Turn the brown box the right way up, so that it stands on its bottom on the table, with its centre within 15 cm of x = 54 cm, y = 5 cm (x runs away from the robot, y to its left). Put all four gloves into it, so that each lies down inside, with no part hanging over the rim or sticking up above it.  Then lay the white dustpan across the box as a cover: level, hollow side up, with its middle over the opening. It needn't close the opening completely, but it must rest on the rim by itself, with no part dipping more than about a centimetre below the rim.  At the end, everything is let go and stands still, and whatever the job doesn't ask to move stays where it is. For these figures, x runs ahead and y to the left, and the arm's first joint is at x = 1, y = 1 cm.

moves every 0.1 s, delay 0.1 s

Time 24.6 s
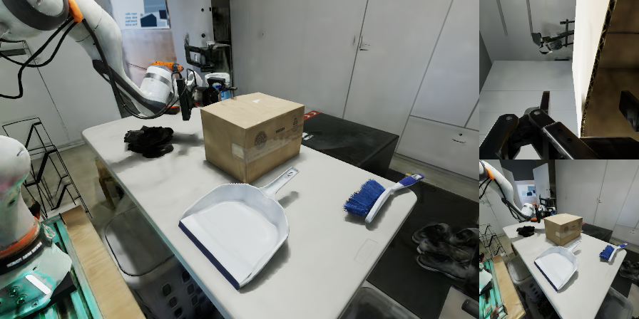C533 R497569448593498463501600499068e385499390

R495497492501499502460
R495498493501499502460
R495498493501499502460
R495498493500499502464
R496498495500499501473
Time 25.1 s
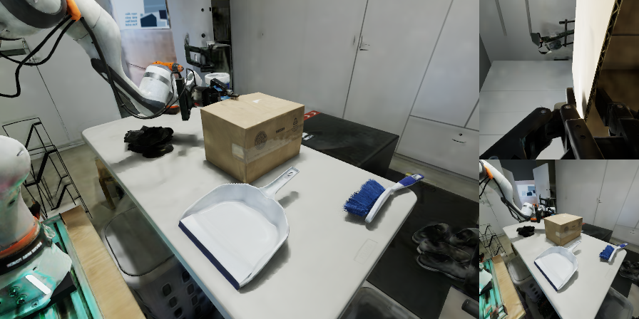C533 R496568447593499463501600500023e385498389

R498499497500500501482
R500499499500500500491
hold
R502499501
R503499501
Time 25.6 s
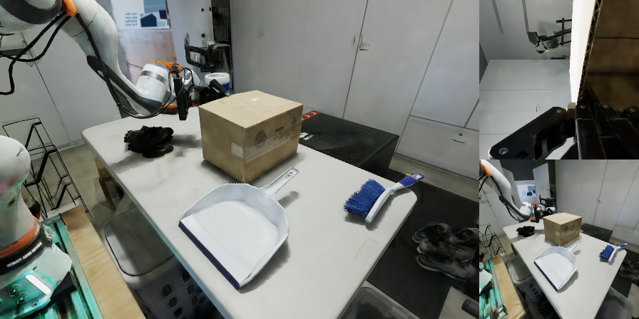C533 R495568446593501464499600500005e385496387

R502499501
R501499501
R501499502
R500499502
R500493502
R501487502
R500481501
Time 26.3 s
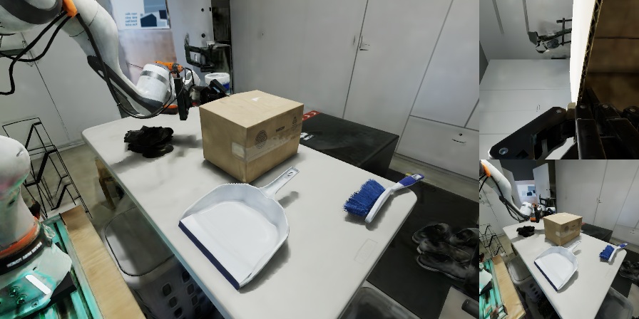C533 R495568446593500464500600500005e385496387

R500476500
R500480498
R499485498
R499490497
R499494497
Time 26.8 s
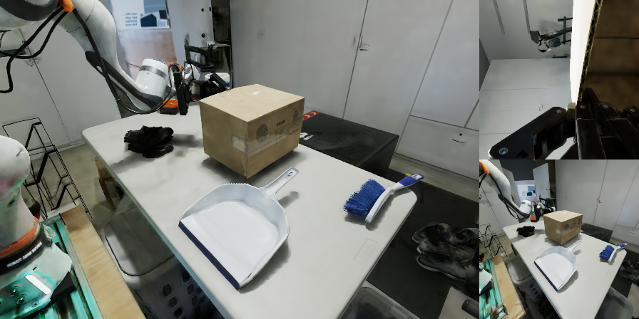C533 R495563447593501464500600502005e385494385

R499495497
R499495497
R499496497
R499497498
R499498499
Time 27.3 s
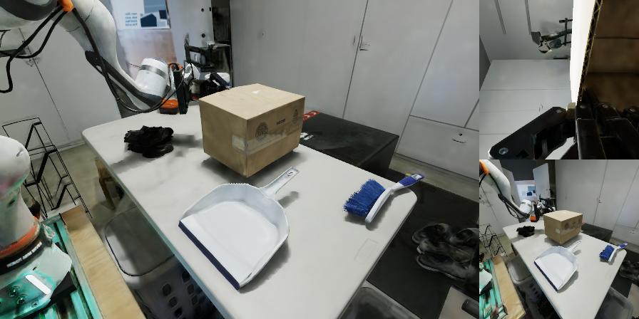C533 R496562446593500464500600500005e385494385

hold
hold
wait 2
R499493495504500504496
R500485491508500507496
R501473483516500515496
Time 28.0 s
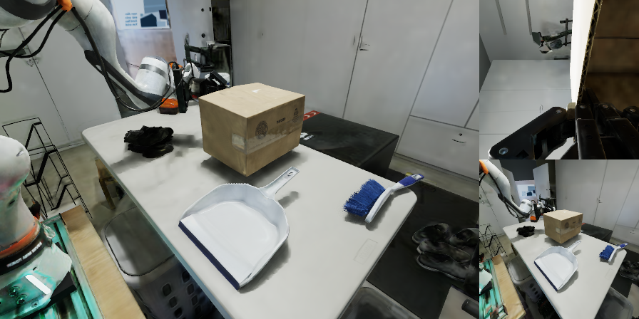C533 R496560446593500463500600500005e385492383

R501467475522499522496
R501465469527499527496
R500466466529498528496
R497474465530497528496
R495482468529497528496
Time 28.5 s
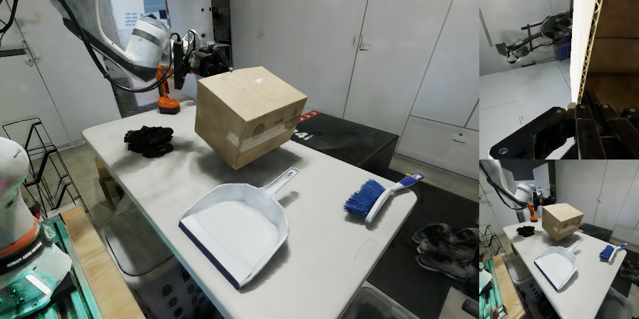C533 R498546438589530466478594526005e386481365

R494492470529497527496
R494498473529497527496
R495505475529498526496
R495509476529498526496
R496515478530498525496
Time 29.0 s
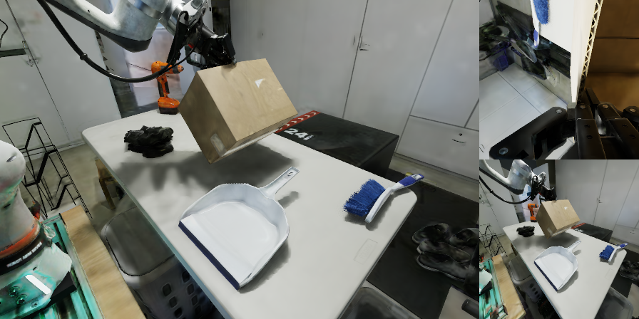C533 R499542426573566483450568553005e385474341

R496519479530498525496
R496525479530499524496
R497528479530499524496
R498533480530500523496
R498537481530500523496
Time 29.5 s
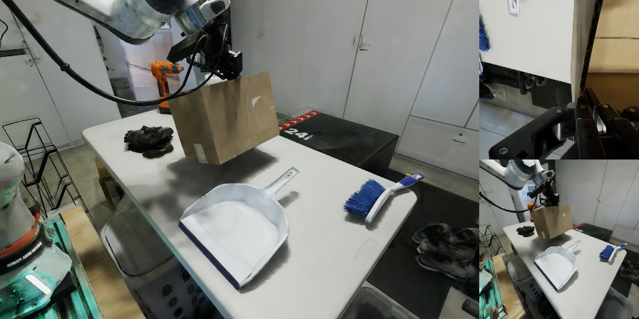C533 R499551415547587510434528569005e385474327

R498534487525501518496
R499530492519501513496
R500521500512501505496
R501515506507501500496
R503510509504502498496
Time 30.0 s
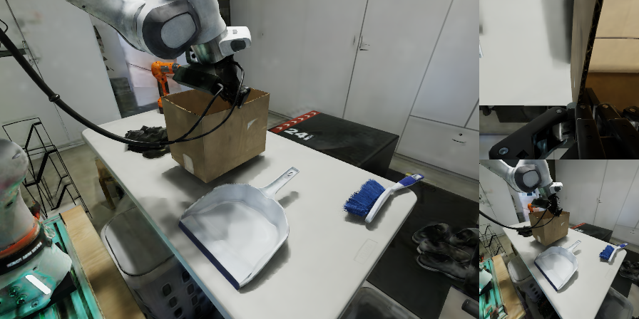C533 R498566407528591529430499571005e388475321

R505508508503502497496
R508506506503503497496
R510506505503503497496
R511505504503504498496
R512505504503504498496
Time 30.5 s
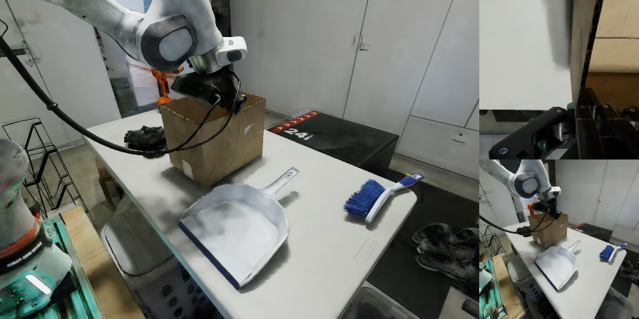C533 R496570409529591530429499571005e388475322

R512502504503504498540
R511501503502503498540
R510501503502503498540
R511500502502503498540
R511500502502503498540
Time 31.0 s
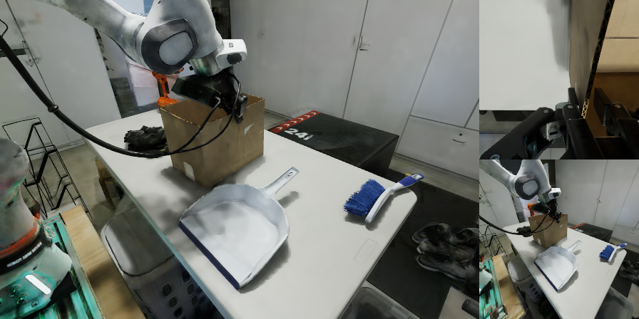C533 R496571409529591531429499571028e389475323

R511499502502503499533
R509500502501503499524
R507499502501502499515
R505498502500501499507
R504498501
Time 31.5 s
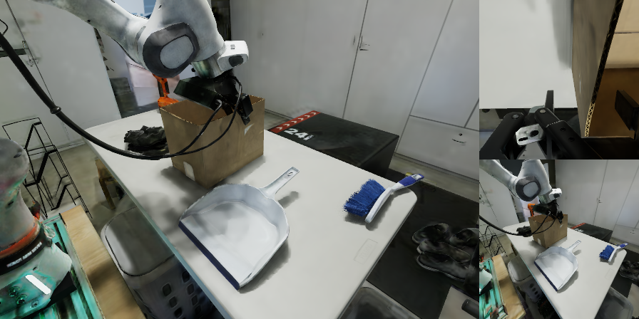C533 R498572409531590532431498572065e389475325

R502497501
R501498500
hold
hold
hold
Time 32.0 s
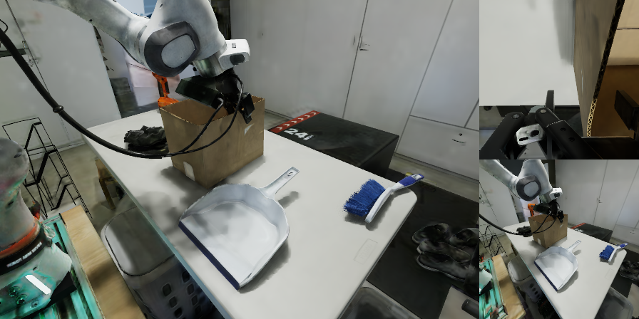C533 R499571410532589532431499573065e389475325

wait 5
R499489499
R499478500
R495456502500501501500
R491438503
R472442511500506502525
R456453517499510504525
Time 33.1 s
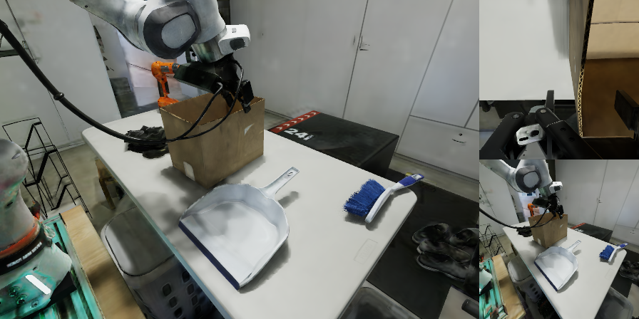C533 R498562412530590531431497573066e387475323

R438473525498514505522
R428488530497517506514
R424497533497518506505
R423502532496519506500
R424503530496519506500
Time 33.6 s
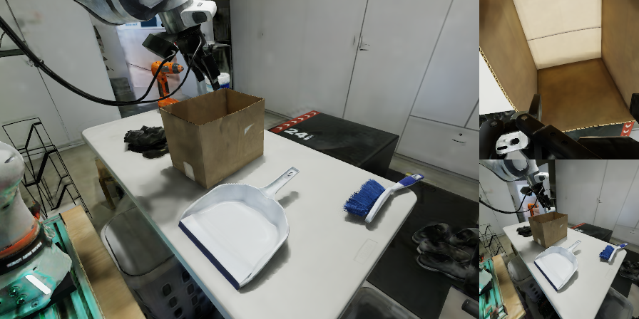C533 R473552425525593526444492583089e381474319

R426502528496519506500
R429505527497520506500
R431509527497520506500
R434522526497520507500
R437535526497521508500
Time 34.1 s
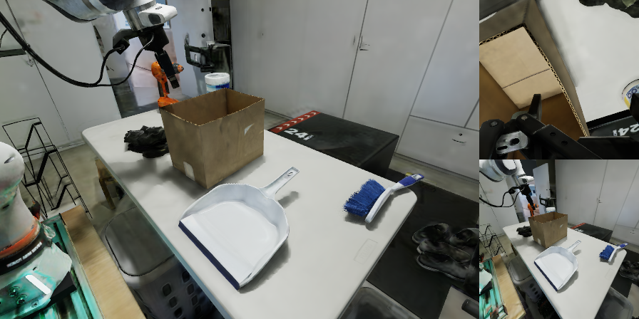C533 R444554438520597517464492593089e377473323

R441551523497522509500
R445563521496522510500
R446569519496522510500
R447571521498522509500
R448570522498522509500
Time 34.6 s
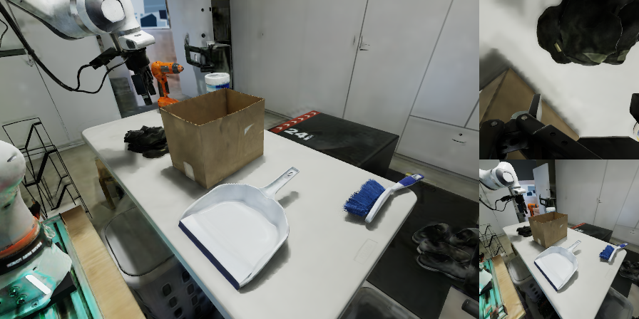C533 R420571447511599507489494599089e377473333

R447570522499522509500
R457558518499519507500
R467546515500516505500
R482528509501511503500
R493513506502507501500
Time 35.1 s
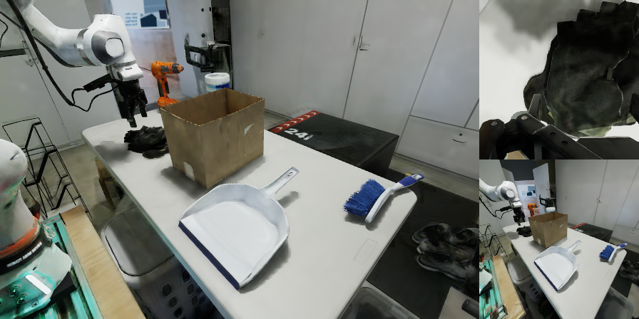C533 R403593453501600502510498599089e378475348

R499504503502504500500
R500500502502503500500
R500500502502503500500
R500500502502503500500
hold
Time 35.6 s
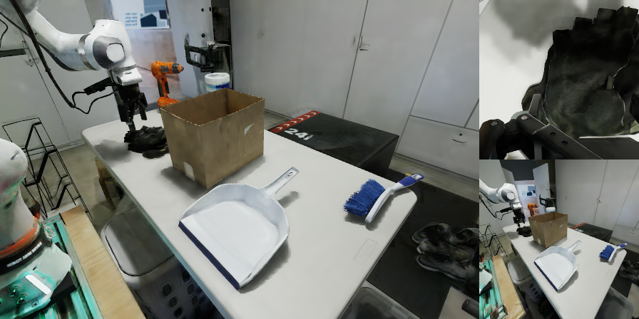C533 R401595454501600502513498599089e378475350

hold
hold
R500501498
R500501498
R500500498
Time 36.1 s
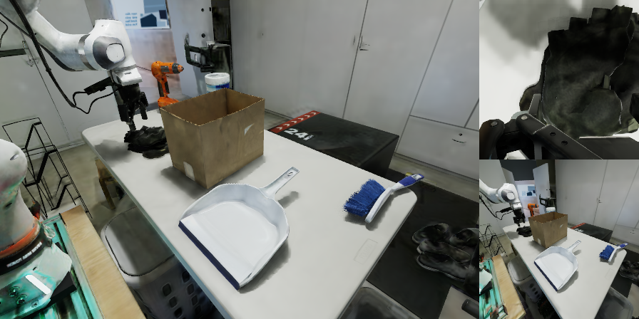C533 R402595455501600503515497599089e378475350

hold
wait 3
R499509502500506500500
R499519504500511500500
R499529504500510500500
R500536504499506500500
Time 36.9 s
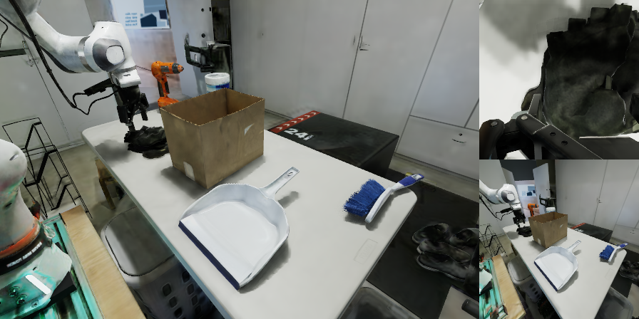C533 R401597454501600504521496598089e378475351

R501536504499503500500
R502534504
R502529504
R501525504
R501518504499501500460
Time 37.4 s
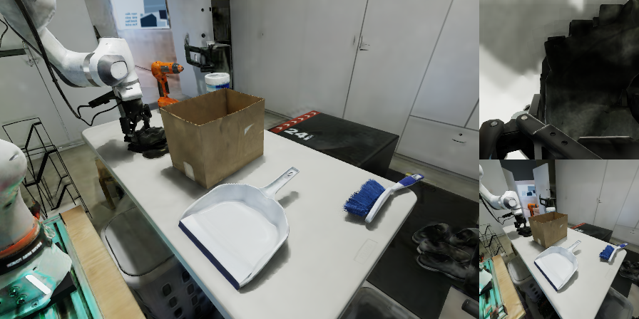C533 R401608454501600504525496597089e379477356

R501513503499501500460
R501509503499500500460
R501507503499500500460
R501507502499500500460
R500508500498500500460
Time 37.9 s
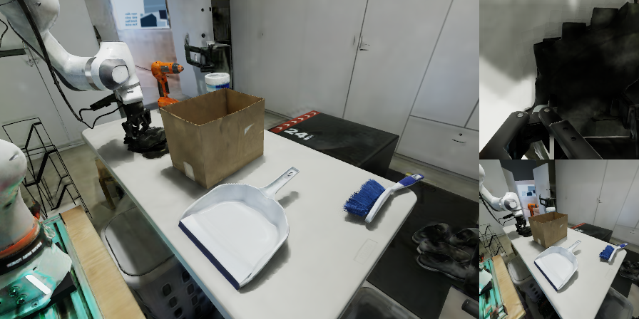C533 R401609455501600505525495597057e379477358

R500508500498500500460
R500507501498500500460
R501505501499500500460
R501504501
R501503501
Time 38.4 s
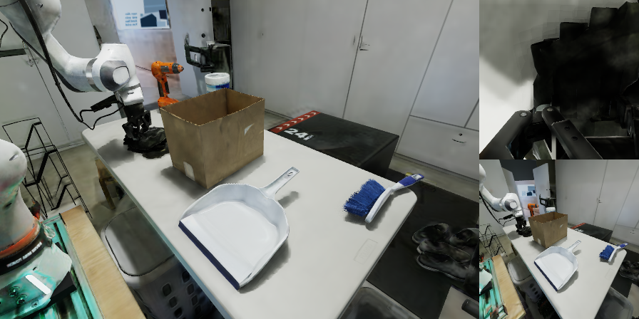C533 R401611455501600504525496597055e379478359

R501502501
hold
R500494501
R500487501
R501468501
R501450501
R504431499500496500490
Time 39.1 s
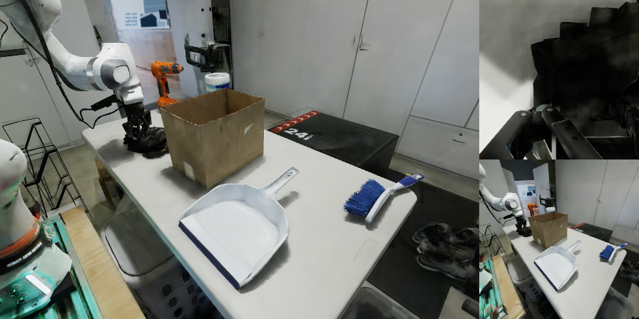C533 R401609455501600503525497597055e379478358

R507417496500493500490
R513410491500488501490
R519408488501483502490
R518422487501484502490
R515438488501486502490
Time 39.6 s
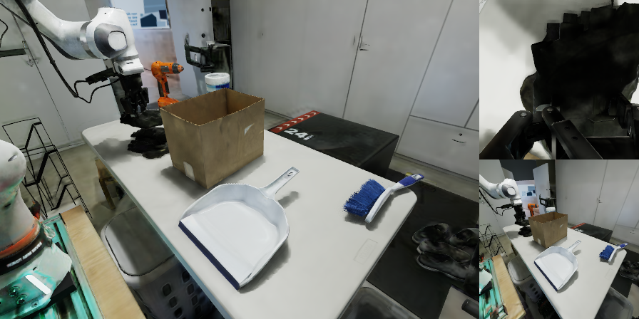C533 R405586455500600501516499599055e378475349

R507460490501490502490
R502476493501493502490
R499485495501496502490
R499487495501497501490
R499487496
